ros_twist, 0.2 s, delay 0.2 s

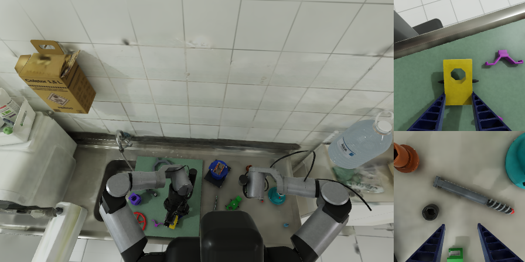R 320 -218 43, 18 -17 -97, -73 -68 -1, 48. L 197 173 45, -47 19 -86, 37 93 1, 38. Camera 58 50 1170, 48 0 -88, -2 -100 -1

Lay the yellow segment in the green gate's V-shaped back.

right_twist: {linear: {x: -0.002, y: -0.050, z: -0.003}, angular: {x: 0.00, y: 0.00, z: 0.00}}
right_gripper: {position: 0.049}
left_twist: {linear: {x: 0.007, y: -0.016, z: 0.026}, angular: {x: 0.02, y: 0.02, z: -0.25}}
left_gripper: {position: 0.000}
